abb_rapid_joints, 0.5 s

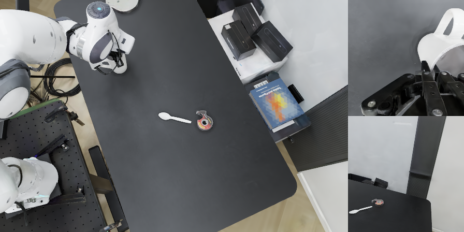R joints 16 23 17 -127 -7 151 38, 459 320 113, 0 6 -100, 0 100 6, 6. Camera 419 -283 1103, 14 27 -95, 90 -43 1
MoveAbsJ [16.3,22.7,17.1,-127.4,-6.9,151.3,38.0], vmax, fine, tool0;
g_MoveTo 6.2;

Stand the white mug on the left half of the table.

MoveAbsJ [16.3,22.5,17.1,-127.8,-6.9,151.4,38.0], vmax, fine, tool0;
g_MoveTo 40.4;
